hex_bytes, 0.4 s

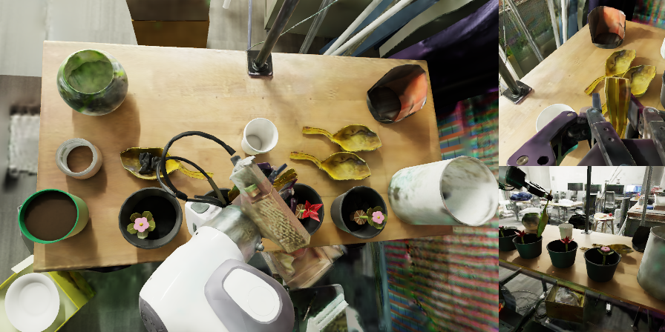R 190 558 77, 64 50 58, 63 9 -77, 27. Camera 842, 20 97 16, 98 -21 0

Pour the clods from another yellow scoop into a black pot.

8017FF7DC80783E806FEF
